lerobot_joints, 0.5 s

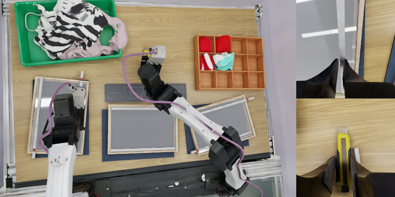R joints 42 142 108 -4 36 24, 518 45 23, 86 -1 -52, -1 -100 0, 28. L joints 5 87 49 -34 3 10, 279 327 31, 30 -2 -95, -8 -100 -1, 9. Camera 304 199 864, 7 -18 -98, -2 -98 18
{"right_j1.pos": 42.2, "right_j2.pos": 141.8, "right_j3.pos": 108.3, "right_j4.pos": -4.3, "right_j5.pos": 36.2, "right_j6.pos": 24.5, "right_grip.pos": 29, "left_j1.pos": 5.2, "left_j2.pos": 87.2, "left_j3.pos": 49.5, "left_j4.pos": -34.2, "left_j5.pos": 3.3, "left_j6.pos": 9.9, "left_grip.pos": 9}

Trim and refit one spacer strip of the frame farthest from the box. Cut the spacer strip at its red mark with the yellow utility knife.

{"right_j1.pos": 41.7, "right_j2.pos": 138.5, "right_j3.pos": 110.9, "right_j4.pos": -12.7, "right_j5.pos": 34.3, "right_j6.pos": 28.0, "right_grip.pos": 0, "left_j1.pos": 3.9, "left_j2.pos": 83.2, "left_j3.pos": 53.3, "left_j4.pos": -42.4, "left_j5.pos": 3.7, "left_j6.pos": 11.2, "left_grip.pos": 0}
